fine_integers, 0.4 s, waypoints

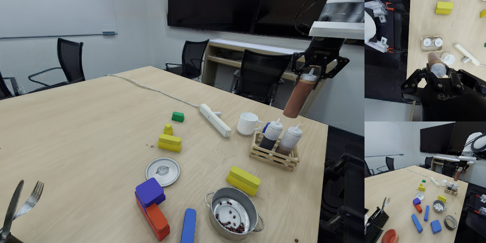R 417 -84 295, -1 0 -100, 98 19 -1, 49. Camera 392 569 469, 54 -62 -57, -73 -68 5
41678,-8391,29500,-19885,-24147,87,4881

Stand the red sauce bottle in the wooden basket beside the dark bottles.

41123,-4614,19708,-20067,-24144,10,987
